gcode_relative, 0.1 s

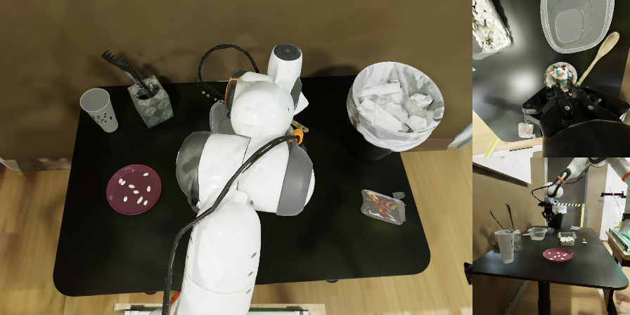R 663 -178 142, 2 -1 -100, 99 -13 2, 24. Camera 33 -48 1137, 45 0 -89, 1 -100 0

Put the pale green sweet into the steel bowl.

G91 G1 X0.3 Y1.4 Z-0.1 A-0.1 B0.0 C0.2 S13.9
